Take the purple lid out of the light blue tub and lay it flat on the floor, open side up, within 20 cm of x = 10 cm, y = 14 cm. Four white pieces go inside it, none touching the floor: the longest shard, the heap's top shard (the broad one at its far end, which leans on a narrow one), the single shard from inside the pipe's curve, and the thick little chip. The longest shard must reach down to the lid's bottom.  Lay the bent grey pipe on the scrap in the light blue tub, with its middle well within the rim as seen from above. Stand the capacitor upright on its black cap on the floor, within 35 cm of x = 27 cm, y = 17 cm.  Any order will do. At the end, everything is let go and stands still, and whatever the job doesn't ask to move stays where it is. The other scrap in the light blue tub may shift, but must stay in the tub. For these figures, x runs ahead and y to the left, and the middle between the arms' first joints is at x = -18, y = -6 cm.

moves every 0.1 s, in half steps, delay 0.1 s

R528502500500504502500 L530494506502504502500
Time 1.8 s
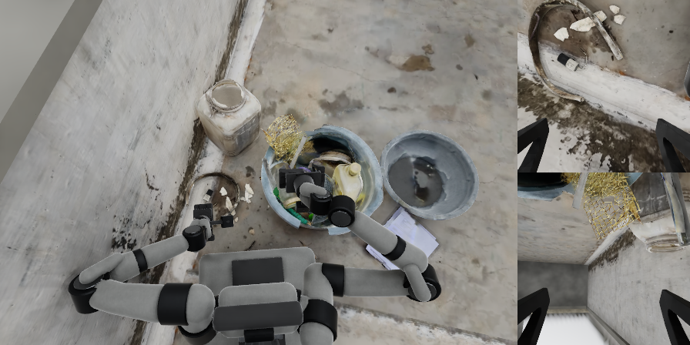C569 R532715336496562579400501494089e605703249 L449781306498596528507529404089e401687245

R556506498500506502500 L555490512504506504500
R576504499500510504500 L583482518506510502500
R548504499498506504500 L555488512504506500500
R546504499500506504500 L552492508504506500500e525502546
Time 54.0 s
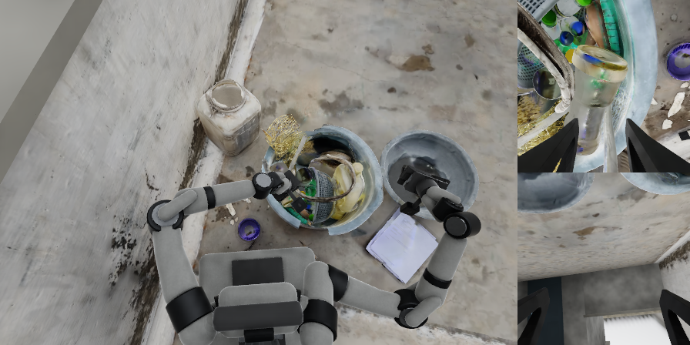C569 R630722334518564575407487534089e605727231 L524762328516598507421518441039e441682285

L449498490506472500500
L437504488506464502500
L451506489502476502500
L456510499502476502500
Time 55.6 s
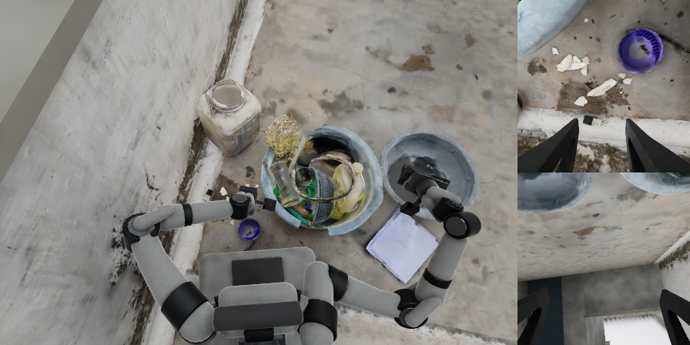C569 R630722334518564575407487534089e605727231 L488780322503599512482512402039e425688278

L462542529504466494500
L462538521502472498500
L469544520500474494500
L475546538507468488500
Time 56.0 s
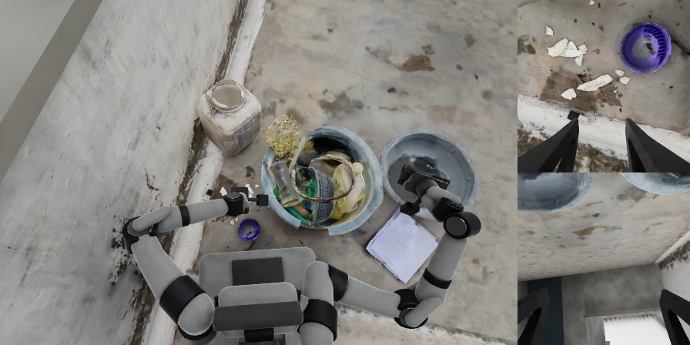C569 R630722334518564575407487534089e605727231 L483787325504599512500512401039e421697278

L476540528504476494500
L478548523502476494500
L487548541509472487500
L486540533507478490500
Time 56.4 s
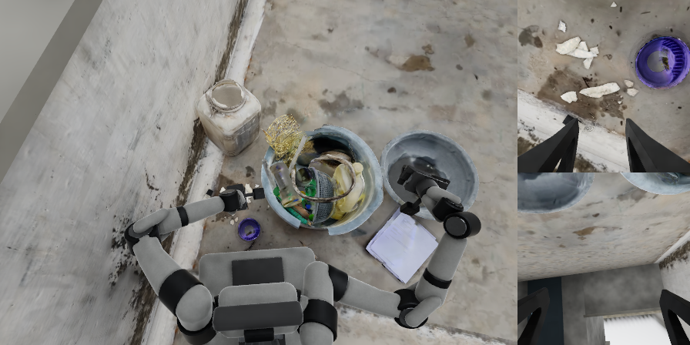C569 R630722334518564575407487534089e605727231 L480795331509598518519516403039e419706278

L494546524503480488500
L501546546511474483500
L495538540509480487500
L502548522505482486500
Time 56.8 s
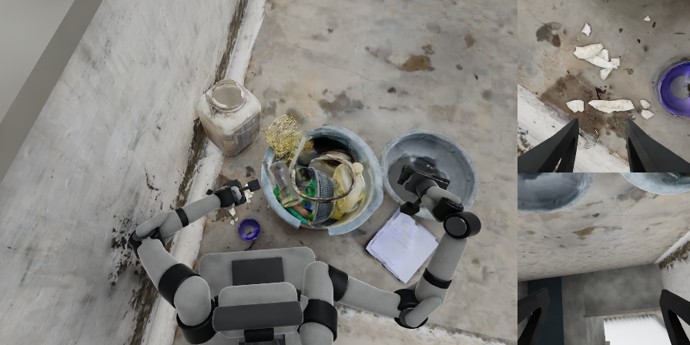C569 R630722334518564575407487534089e605727231 L479803339516596525536518408039e418717277

L505548542509476483500
L498538536507480488500
L500544528505480486500e511556489
L505546546511474481500e517566487
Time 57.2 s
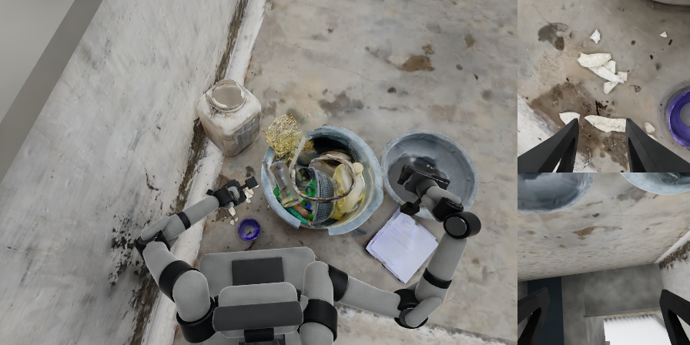C569 R630722334518564575407487534089e605727231 L480811344523593530549516414039e420727275

L500540534509480489500
L498548524507482490500
L503548544511476483500
L497534540509480489500
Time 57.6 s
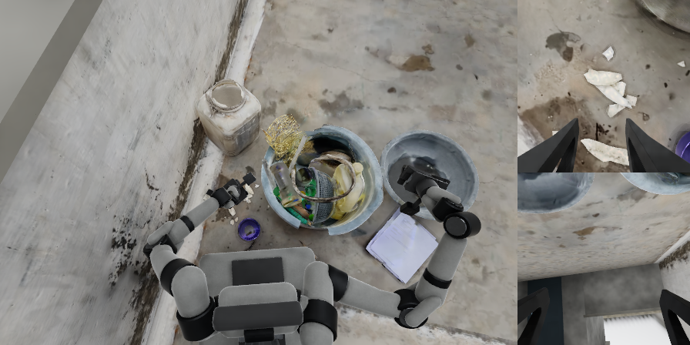C569 R630722334518564575407487534089e605727231 L481819352529587539563513424039e423737273

L498544528507480488500
L503548544511474483500
L498540534507480488500
L506546524505482490500
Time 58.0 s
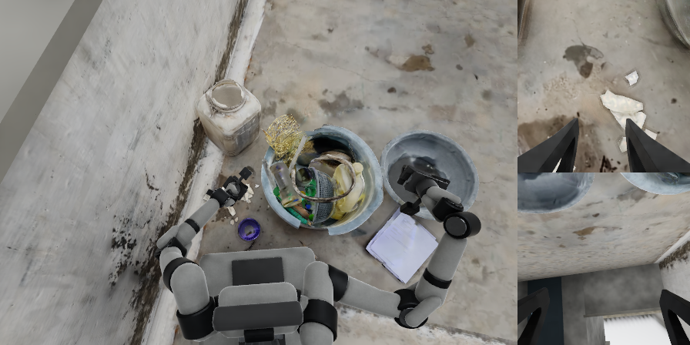C569 R630722334518564575407487534089e605727231 L480827359531581549576509435039e429746272

L515546541511478485500
L512536537509480489500
L535538516502488494495
L547532521504490494495
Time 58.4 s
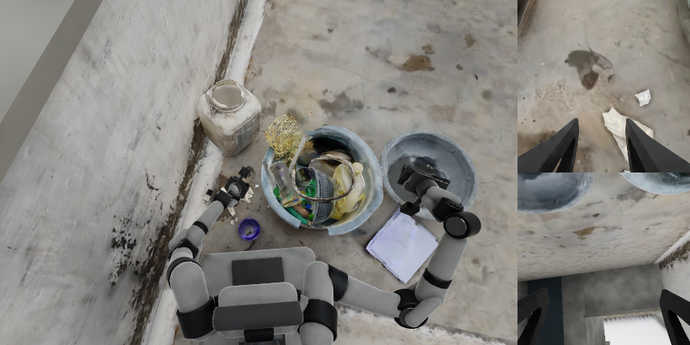C569 R630722334518564575407487534089e605727231 L483835365532576556584505445038e438752273

L553524522504492494500
L547520513502494496500
L524514508
L518514501502496498500
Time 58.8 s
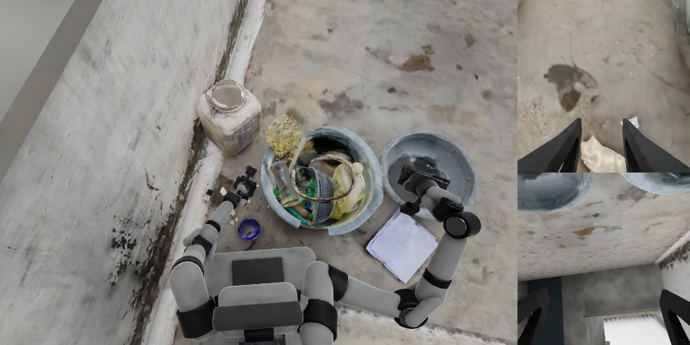C569 R630722334518564575407487534089e605727231 L492840369532574559586503450034e448754275

L514516501502494498500
L514522495500494498500
L514516497502494498500
L510510501502494498500
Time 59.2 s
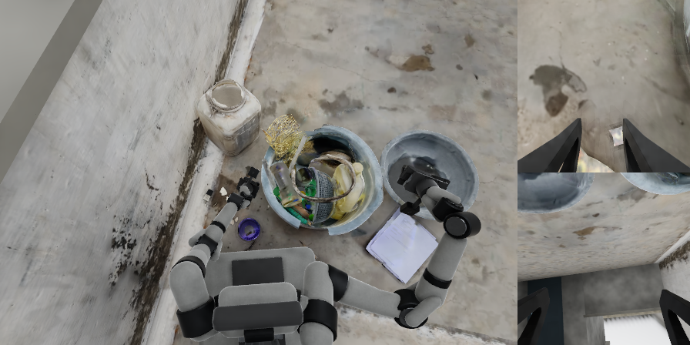C569 R630722334518564575407487534089e605727231 L495843369532572561588501452034e453755276

L506512498
L506512498502496500500
L508512499502496500500
L508512497500496500500
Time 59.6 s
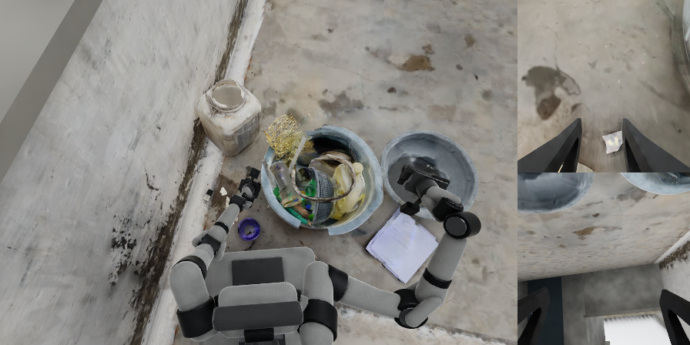C569 R630722334518564575407487534089e605727231 L496844369532571563589500455034e456755276

L504508496
hold
L496504500
L496504500
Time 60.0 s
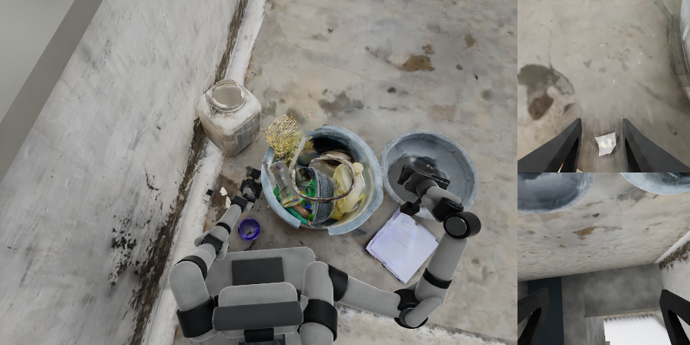C569 R630722334518564575407487534089e605727231 L498845369532571563589499455034e458756276

L496504498
hold
hold
hold
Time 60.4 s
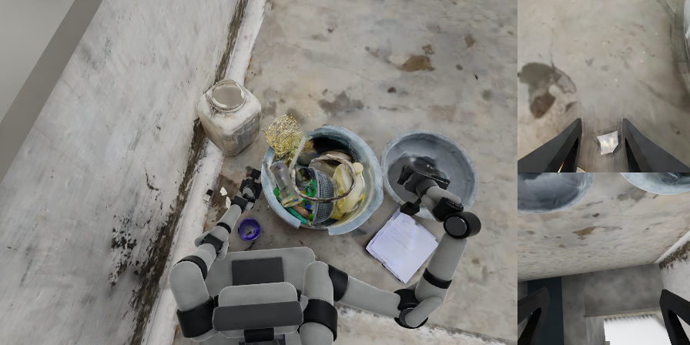C569 R630722334518564575407487534089e605727231 L497845369531571563590500456034e458755276

hold
L502506498
L502512494
L505514490
L507514490500502498500
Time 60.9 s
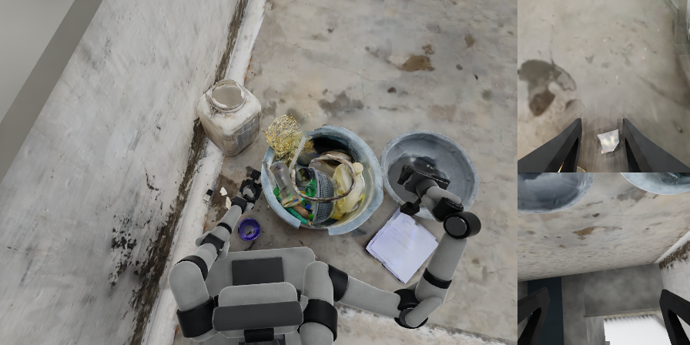C569 R630722334518564575407487534089e605727231 L497847368530571564590501456034e459756277

L503512492
L503510492
L504506496
L504504498
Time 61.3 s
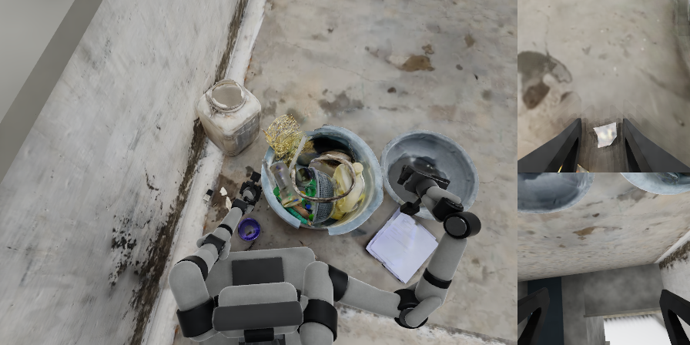C569 R630722334518564575407487534089e605727231 L497849367530571564590501456034e460756276

L506500500500502498495
L506500500500502498495
L502502498498502498495
L502502498498502498495
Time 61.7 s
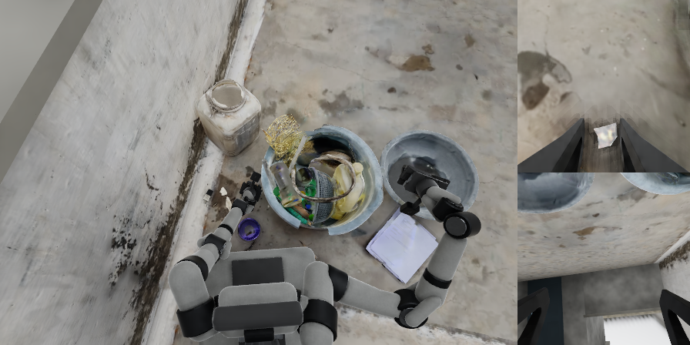C569 R630722334518564575407487534089e605727231 L497849367531571564590501456028e460756276

L500500500500500500495
L500500500500500500495
L500500500500500500495
L500500500500500500495
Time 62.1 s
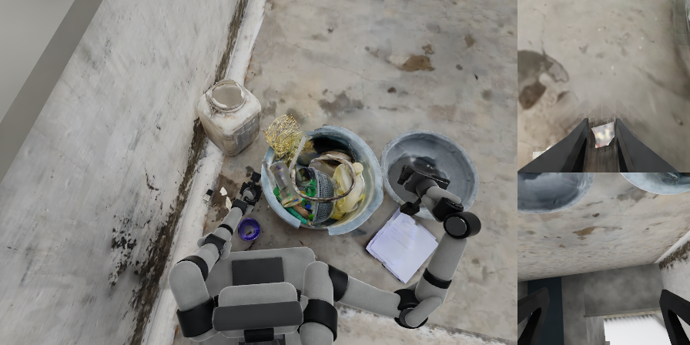C569 R630722334518564575407487534089e605727231 L497849367531571563589500455021e460756276

L500500500500500500495
L500500500500500500495
L500500500500500500495
L500500500500500500495
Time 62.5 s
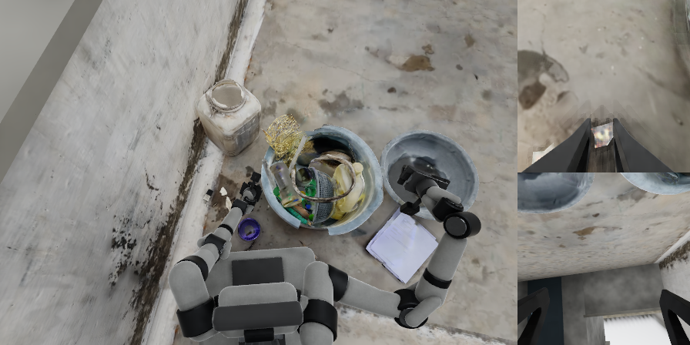C569 R630722334518564575407487534089e605727231 L497849367531571563589500455018e460756276

L498492498500500500508
L496486496
L489470491
L481460487
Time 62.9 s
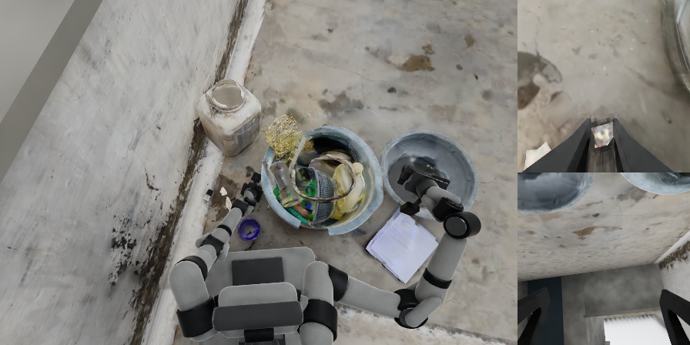C569 R630722334518564575407487534089e605727231 L499847365533570563589499454018e457757275

L482474493
L484494499
L496500500
hold
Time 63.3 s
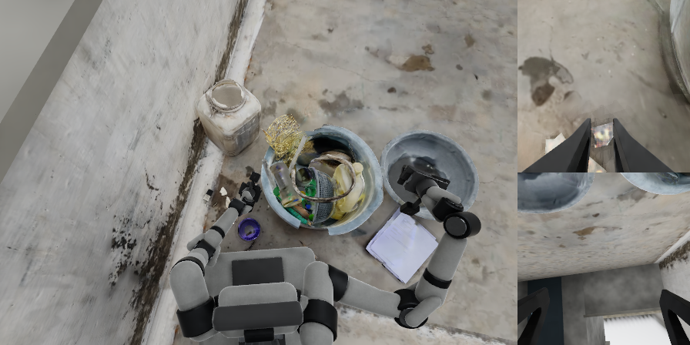C569 R630722334518564575407487534089e605727231 L497843364533570564589500455018e450758272

hold
hold
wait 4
L480470475498504504500
L461440449495508508500
